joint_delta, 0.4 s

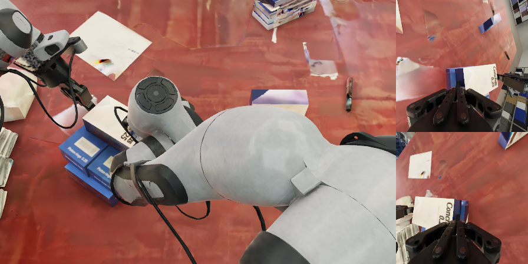R joints 53 17 -15 -125 2 164 69, 523 99 143, 35 19 -92, -45 -82 -34, 0. L joints 4 33 3 -92 -34 105 58, 625 245 139, -18 -55 -82, -54 -64 55, 0. Camera -13 -47 953, 58 2 -82, 3 -100 0

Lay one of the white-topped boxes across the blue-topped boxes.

R498518505493506562503500 L516545490557486472521499
